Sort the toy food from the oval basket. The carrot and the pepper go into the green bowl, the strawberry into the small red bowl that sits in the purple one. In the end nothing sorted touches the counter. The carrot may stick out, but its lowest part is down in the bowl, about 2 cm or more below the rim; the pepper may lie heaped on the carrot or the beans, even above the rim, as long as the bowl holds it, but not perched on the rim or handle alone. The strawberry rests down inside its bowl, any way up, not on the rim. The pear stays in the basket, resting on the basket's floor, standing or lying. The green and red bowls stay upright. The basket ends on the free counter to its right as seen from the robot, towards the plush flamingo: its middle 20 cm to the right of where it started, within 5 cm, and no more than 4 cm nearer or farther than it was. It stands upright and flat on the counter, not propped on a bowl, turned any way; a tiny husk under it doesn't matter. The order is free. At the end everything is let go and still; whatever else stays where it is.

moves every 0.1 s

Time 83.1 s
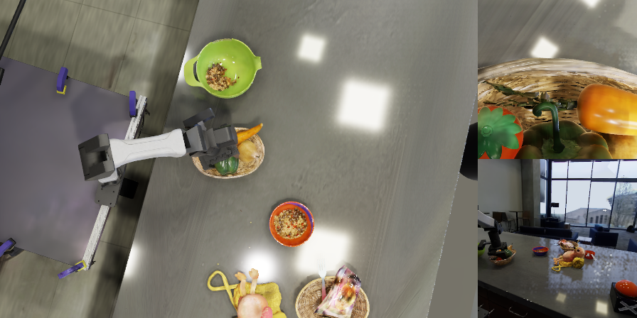C585 R493848281526597501589476539067

R503452507501500491490
R506438515502500490490
R508427520502501489490
R509429519502502489490
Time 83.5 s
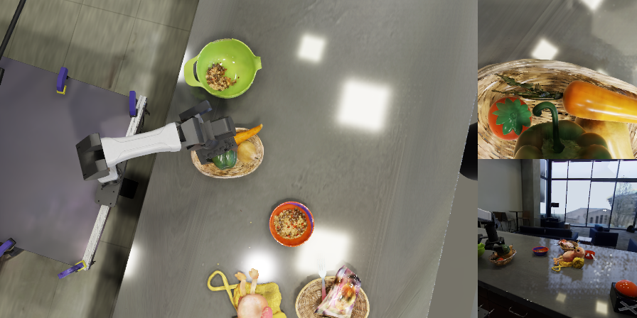C585 R493835286526596502588475541067

R509436516501503490490
R506458508501503492490
R506475503500503494490
R503487499500503496490
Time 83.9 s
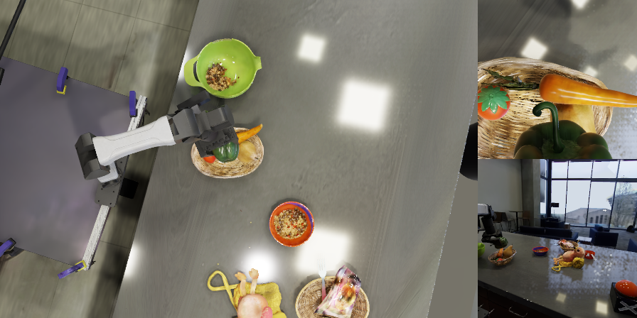C585 R494825289531595503587471540067

R503488499499502496490
R503488499499502496490
R503488499499502496490
R503488500500501497490
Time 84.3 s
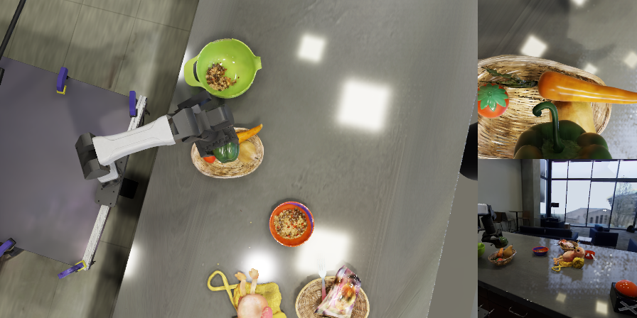C585 R495824289532595502587470539067

R502491500
R501495500
hold
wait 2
R500499514502498500490
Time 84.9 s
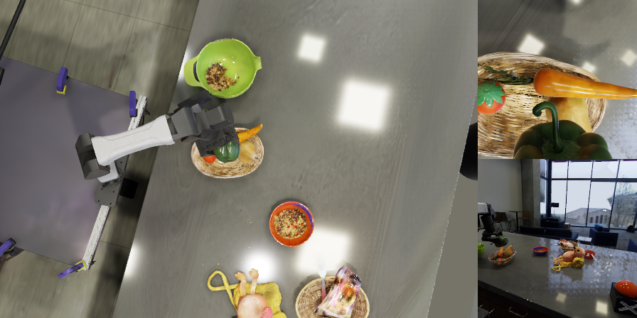C585 R495822289533594502587468539067

R500499528505496500490
R501501541507495501490
R501505546508495503490
R500508547508495504490
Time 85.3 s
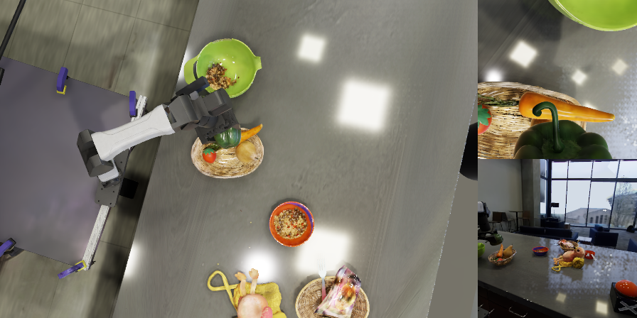C585 R496820299535593507584465542067

R499508533507497504490
R499507532507497504490
R500506536508496504490
R500507545508494504490
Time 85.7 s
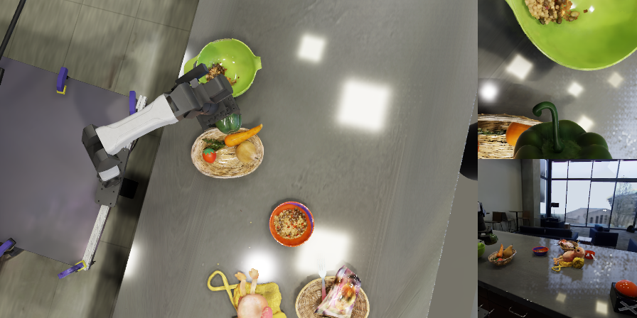C585 R496821312533593515582464544067

R498508535507495504490
R498508535507496504490
R500506538508496503490
R501506546509495503490
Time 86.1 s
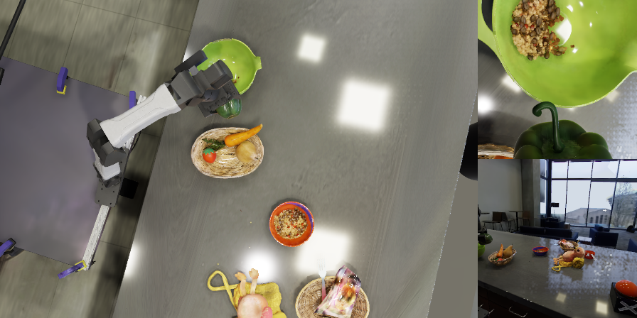C585 R496821323530593522581463546067

R499507536507495504490
R500508536507496504490
R501508539507496503490
R500509546508495503490
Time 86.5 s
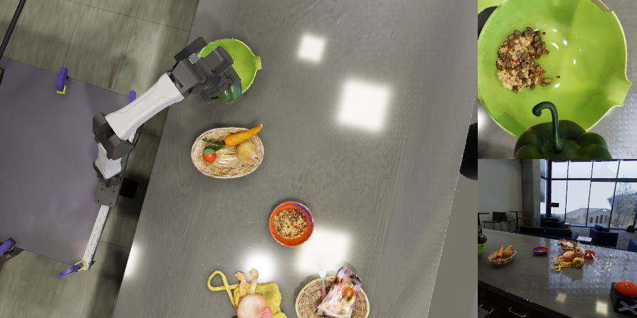C585 R497822333528592528579461547067

R498509536506495504490
R500516534506496503490
R502521534505498502490
R502527539505498503490
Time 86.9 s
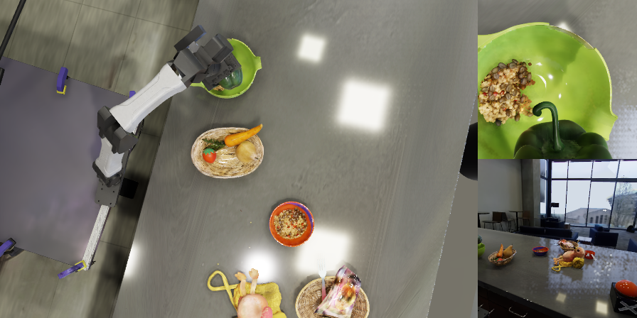C585 R497825346527590535577458548067

R498526529503498504490
R499529526502499503490
R501529522
R499535521
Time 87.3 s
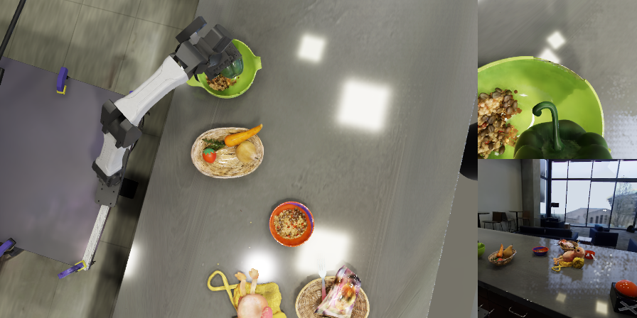C585 R498829355528588539576455547067

R495537512498500505490
R495540506497500506490
R497537502497500505490
R498535502497500504490
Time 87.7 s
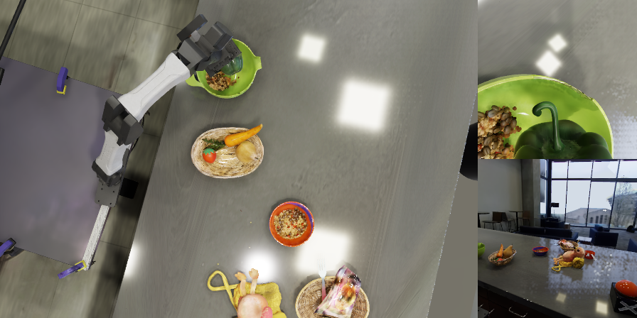C585 R497835358526588539576456547067

R496532501497500504490
R495531500497500504490
R495529499497500504490
R496529498497500504490
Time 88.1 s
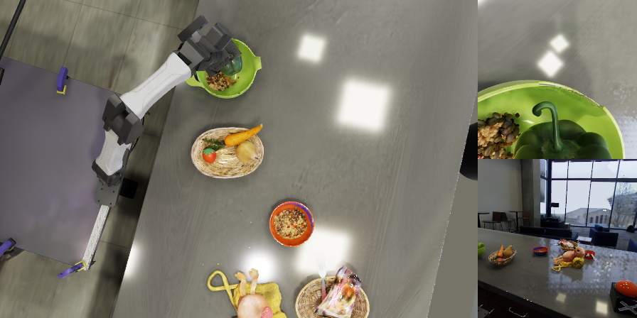C585 R497839359526588539577457547067

R497529497497500503490
R496529497497500503490
R495530496497500504490
R496525497498500503490
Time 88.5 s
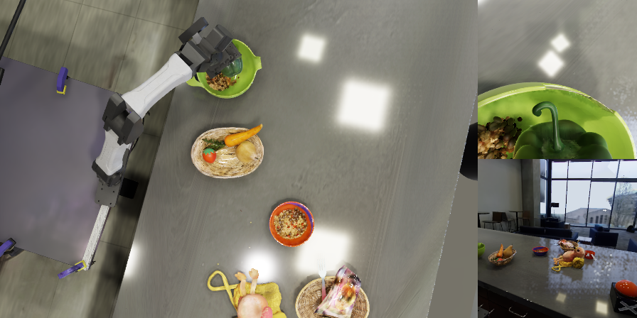C585 R497842359526588539577457547067

R496521497498499503490
R496518497498499503490
R496516497498499503490
R496516497498499503490
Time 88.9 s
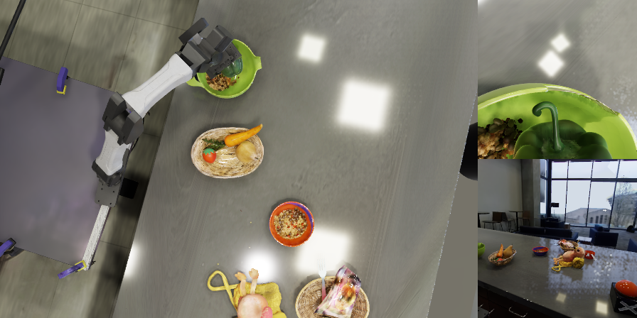C585 R497843359526589539577457547067

R496516497498499503490
R497514498498500503490
R499510499
R499507499
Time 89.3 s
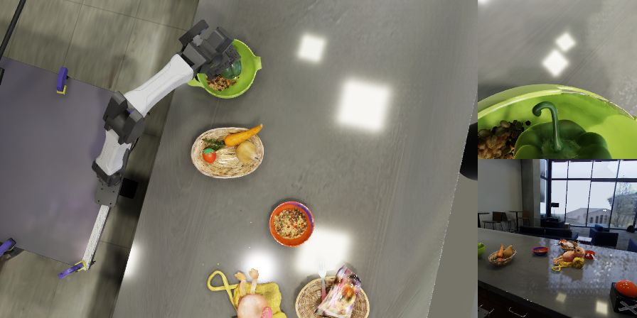C585 R496847358524590537578460548067

R500504499
hold
hold
hold
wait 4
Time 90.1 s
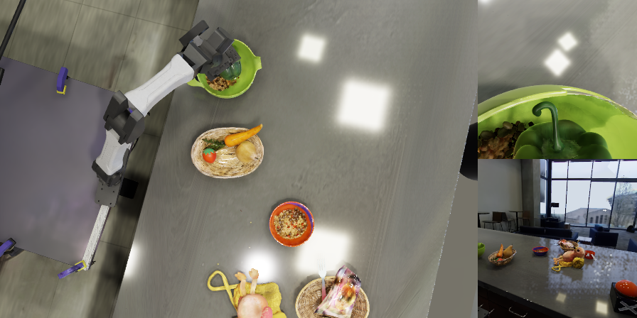C585 R496848358523590537578460548067

R500499501500499500514
R500499501500499499508
R500498501500500499506
hold
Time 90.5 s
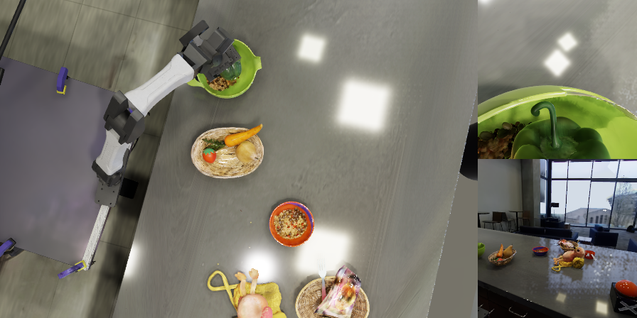C585 R496848358523590537578460548075

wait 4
R499491497501500499500
R497483494502500498500
R495475492503500497500
R494466491503500496500
R494447489504500495500
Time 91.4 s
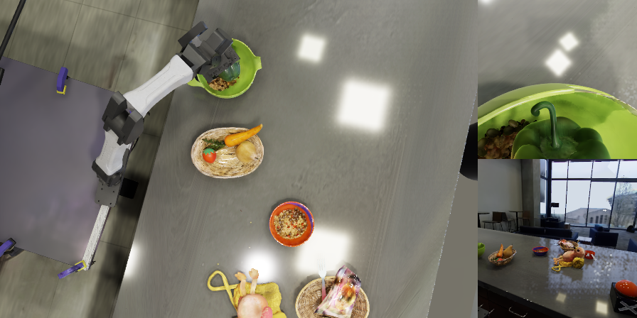C585 R495847357523590536578461548075

R493434486504501496500
R497435483508507496500
R505438480513513494500
R505451472514520497494
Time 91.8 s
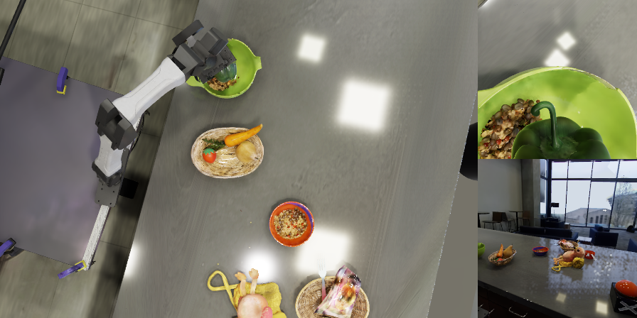C585 R493834352526589538581459542074

R504464467514523500494
R500478466513524503492
R497485467513524505493
R497485469514525505491
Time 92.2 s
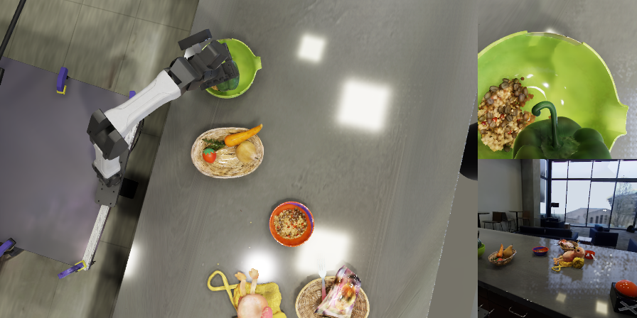C585 R495830343533585540588457518070

R497481470514525504492
R497479470514525504490
R497479470514525503490
R497481470514525503490
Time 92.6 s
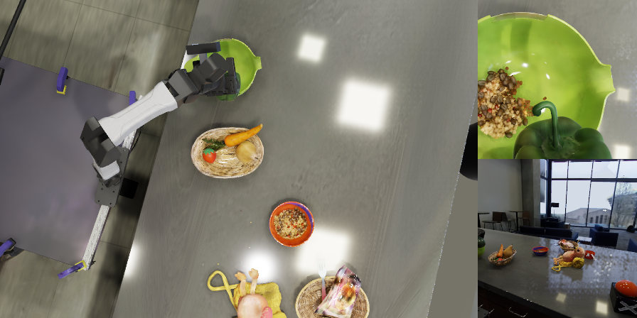C585 R495827335540582541591460491069

R497482470514525504490
R497483470514525504490
R498483471514525503490
R497483471514525503490
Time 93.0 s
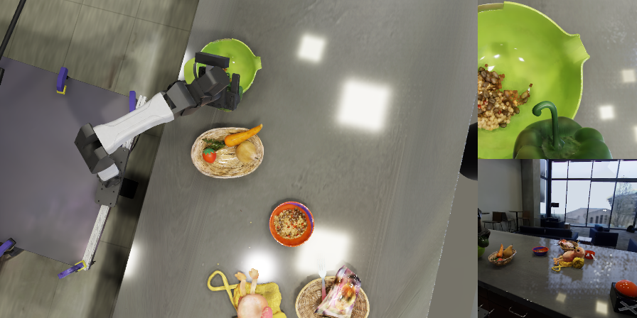C585 R496826326546580540588467465068

R496483471513525503490
R497483470513525503490
R497483470513525502490
R498483469513526502490
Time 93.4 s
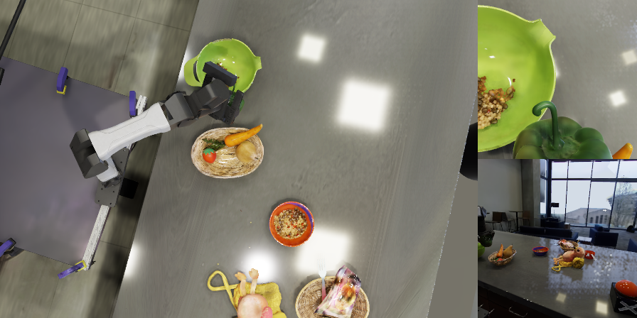C585 R496824318551578537578476442068

R497483468513526502490
R498484468513526502490
R497484468513526502490
R497484468513526502490
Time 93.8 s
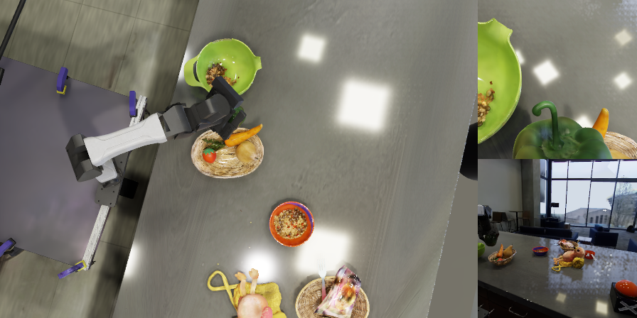C585 R496822309557576532562487422068

R497484468513526502490
R502492471512524502490
R505499475510521502490
R505504481508517502490
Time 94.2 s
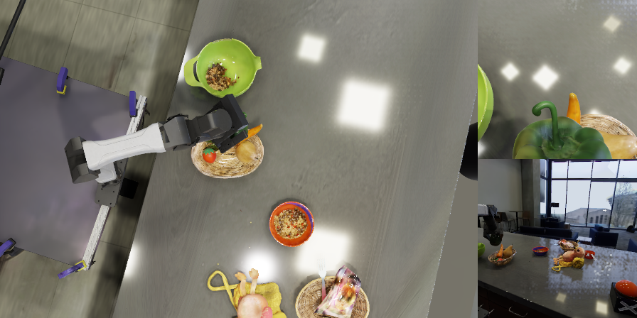C585 R498821302561575527545496411068

R505506488506512501490
R504508493504508501490
R504510496502505501490
R504511496501504501490
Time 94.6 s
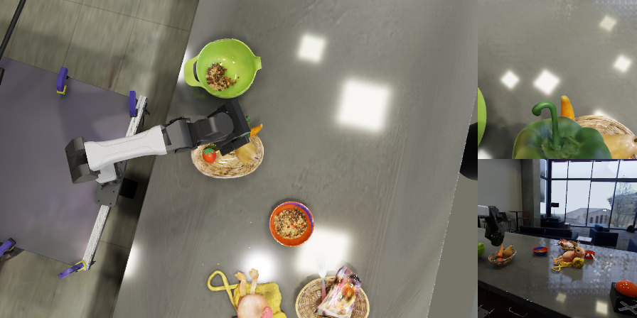C585 R500822301563573526538500407068

R504512495500504502490
R503513495500503502490
R504513495500503502490
R503511495500503502490
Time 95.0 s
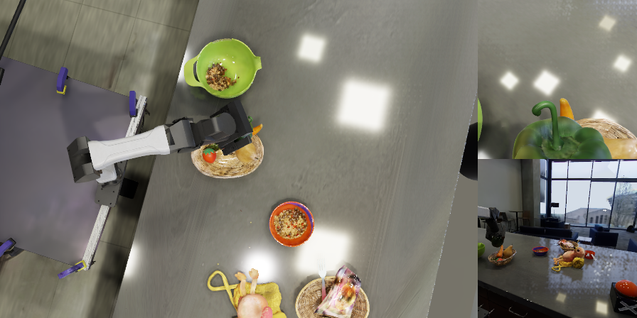C585 R502825301563573525537500407068

R502509495500503502490
R501506495500503502490
R500505494
R500504494
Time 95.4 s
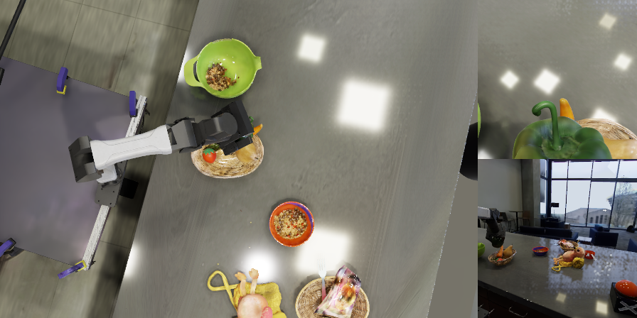C585 R502826301563574525537501407068

R500504494
R500504494
R500504495
R500503496
R499502498
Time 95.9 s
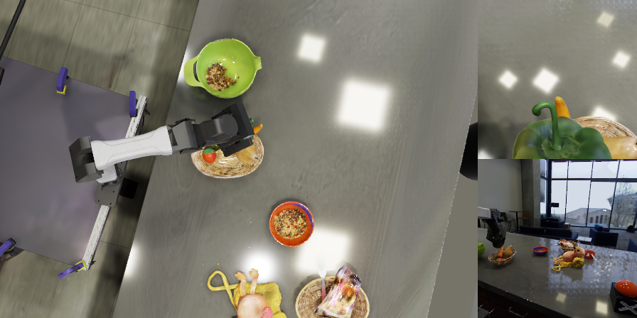C585 R502826300563574524535501406068

hold
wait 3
R499498513499497501490
R498497526498494502490
R498495538497491503490
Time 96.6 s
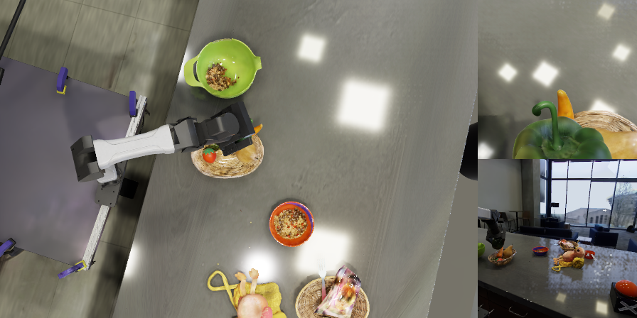C585 R501830302558578523536501407068

R500486550498488501490
R502480550499488499490
R502479549499489499490
R501481549499489500490
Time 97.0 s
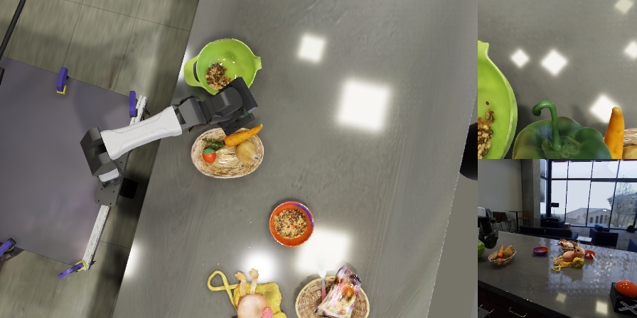C585 R500828317551581528548500412068

R501483549499489500490
R500484550499489500490
R500484550499489501490
R500485550499489501490
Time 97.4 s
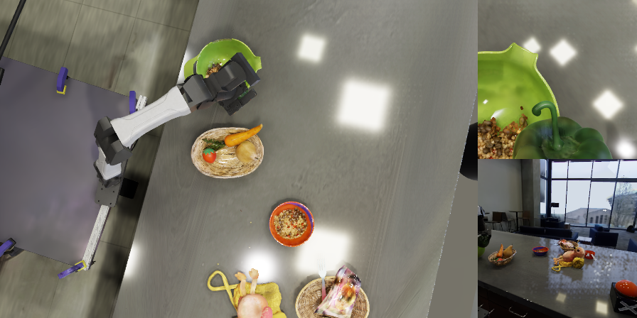C585 R499827331543585530557500418068

R500493550499490500490
R499500549500491500490
R497506546499492501490
R496513541499495502490
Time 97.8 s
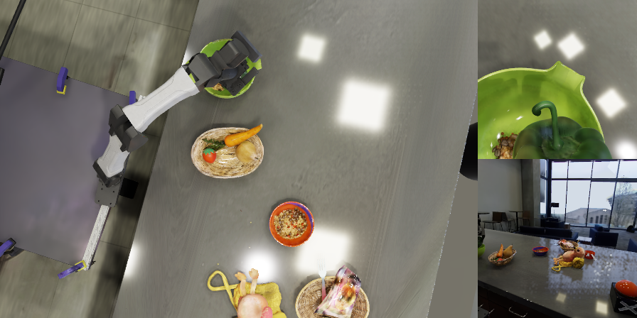C585 R499829344538587531564500423068

R497517536499497501490
R497516530499499501490
R499507522
R500504518501500499490
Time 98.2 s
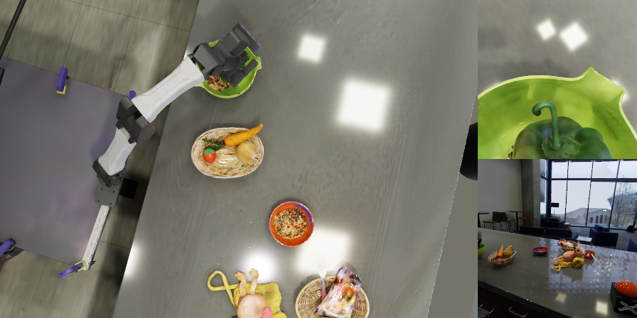C585 R498839351533590529565500424068

R500502515
R500503516502499498490
R499503515
R496508512500498501490
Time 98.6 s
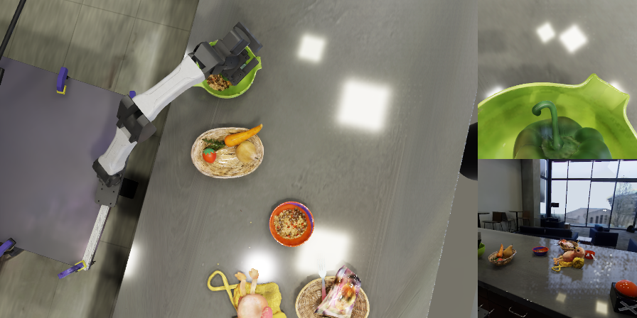C585 R498839353534589529564500423068

R496510511
R497511510499498501490
R496510510
R496511509
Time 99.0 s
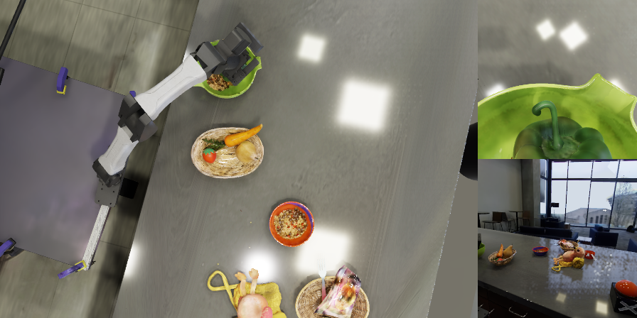C585 R499842354533590528564501423068

R495510509
R495508508
R495504508
R496501509
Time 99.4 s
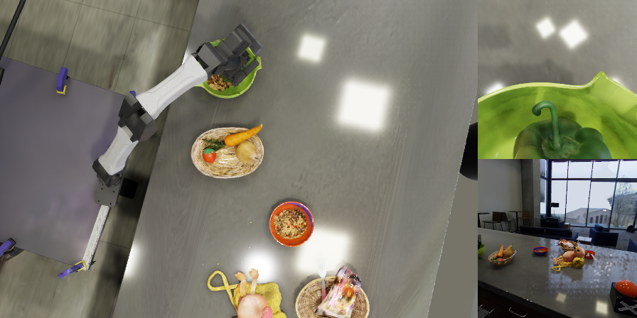C585 R499845353533590528564501423068

R496500509
R496500509
R495501509
R496500508
R498501504
hold
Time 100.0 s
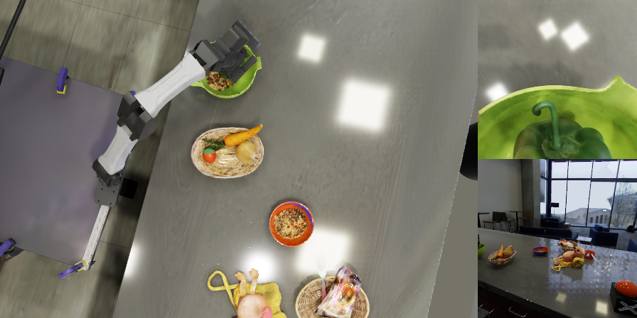C585 R497845356533590529566500425068

hold
hold
R501501499500500501514
R501500499500500501507
R500499500500500500505
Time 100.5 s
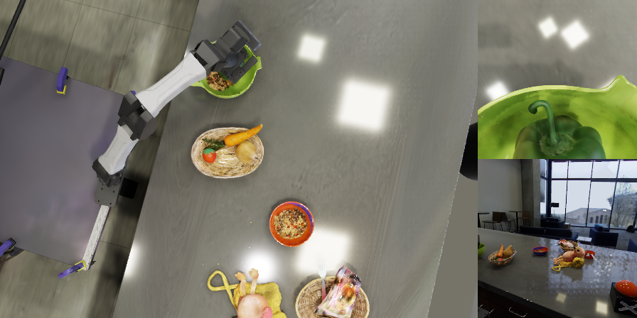C585 R497846356532590528566500425074

R500496501
R500495501
R500495500
R500495500
R501495501
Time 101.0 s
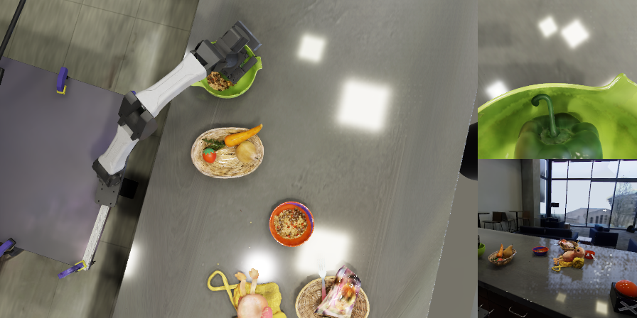C585 R497846356532591528566500425074

R501495501
R501495501
R500498500
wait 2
R498491498
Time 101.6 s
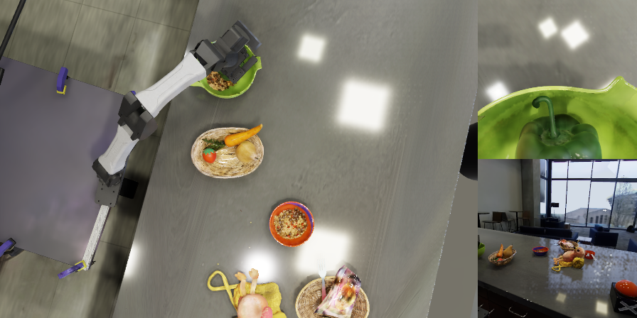C585 R497845356532590528566500425074

R495484496501500498500
R494475495503500497500
R494467494504500496500
R491454489505501495500
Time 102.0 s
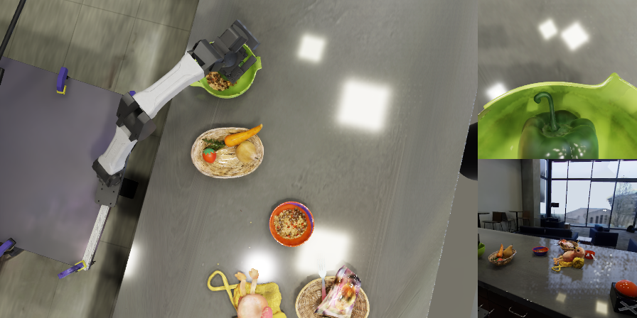C585 R496841355533590529566500425074

R489447484505501494500
R492455473505503494492
R495466462504506494492
R499479454503508495500
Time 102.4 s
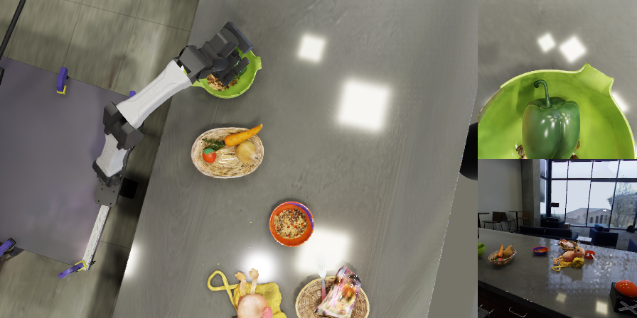C585 R494828348540586533563500423066

R502487451502509496494
R501490451502509496492
R500489451502509495500
R499487451503509494494
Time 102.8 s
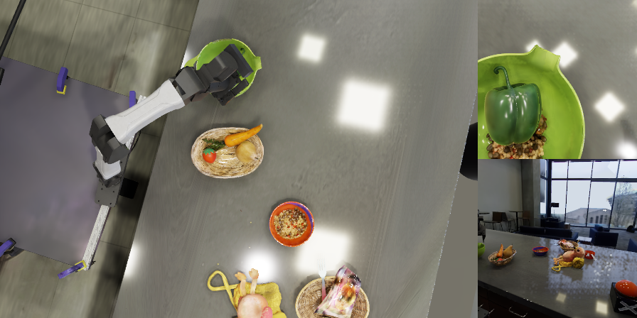C585 R495826333546583530555500416056

R499486451503508494493
R499487451503508495500
R499488452502507495493
R499490453502507495492
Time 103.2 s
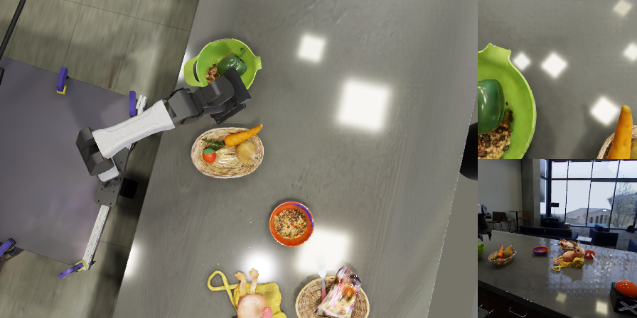C585 R496821318554580527544500410044

R498490455502506495500
R501497458502505495494
R503502463502504495492
R503507469502503497500
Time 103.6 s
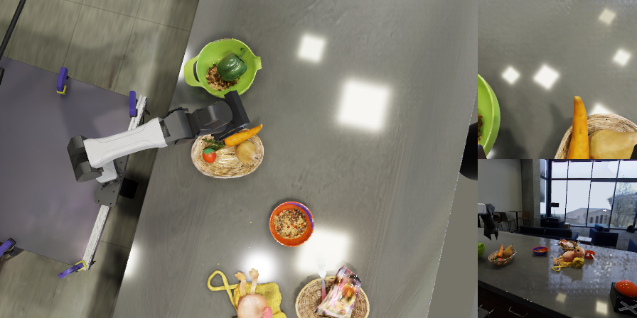C585 R498820304561576523536500407037

R501509475501502498500
R499505485
R499506493
R501507497
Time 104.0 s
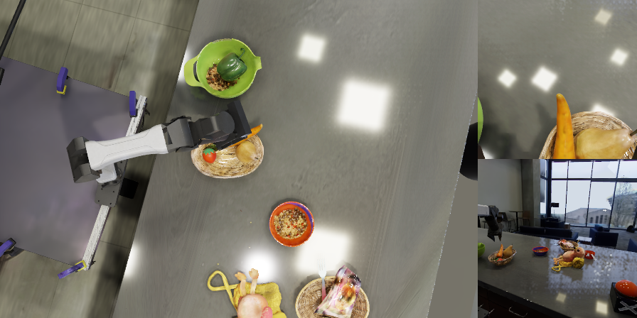C585 R500822300563575523533501406038

R501509497
R501511497
R501512497
R502515496
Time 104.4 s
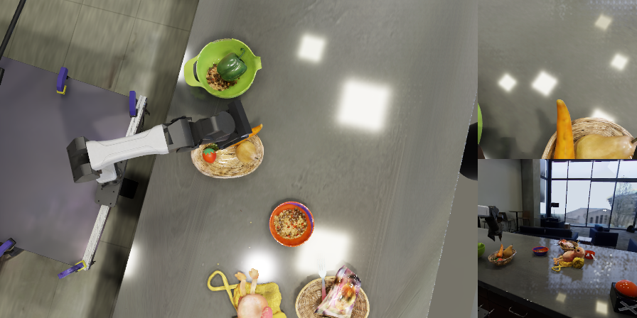C585 R501822301564573523534500406038

R502517496
R501518496
R500518496499500503500
R499518496499500503500
